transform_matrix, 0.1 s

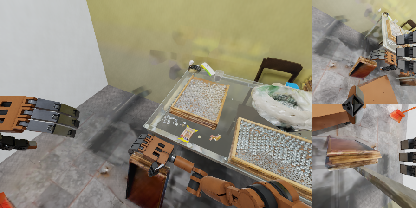R 486 43 -172, -13 -1 -99, -98 -16 13, 114, tips -130 -30 147, -226 -161 108, -202 -193 106, -176 -221 96. L 437 440 177, 30 3 -95, 66 -73 19, 115, tips -132 40 142, -208 171 112, -183 202 110, -152 224 100. Base. Camera 85 2 662, 74 -1 -67, -1 -100 0
right matrix: 0.157 -0.979 -0.129 0.486 -0.988 -0.157 -0.013 0.043 -0.007 0.129 -0.992 -0.172; gripper: 0.114; thumb: -0.130 -0.030 0.147; index: -0.226 -0.161 0.108; middle: -0.202 -0.193 0.106; ring: -0.176 -0.221 0.096
left matrix: 0.689 0.658 0.305 0.437 0.683 -0.729 0.030 0.440 0.242 0.188 -0.952 0.177; gripper: 0.115; thumb: -0.132 0.040 0.142; index: -0.208 0.171 0.112; middle: -0.183 0.202 0.110; ring: -0.152 0.224 0.100
base: 0.000 0.000 0.000

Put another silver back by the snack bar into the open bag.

right matrix: 0.158 -0.979 -0.128 0.487 -0.987 -0.157 -0.016 0.042 -0.005 0.129 -0.992 -0.172; thumb: -0.129 -0.030 0.147; index: -0.225 -0.161 0.107; ring: -0.175 -0.220 0.096
left matrix: 0.689 0.657 0.306 0.437 0.683 -0.729 0.029 0.440 0.242 0.189 -0.952 0.177; gripper: 0.114; thumb: -0.132 0.039 0.142; index: -0.209 0.172 0.111; middle: -0.184 0.202 0.110; ring: -0.151 0.224 0.100
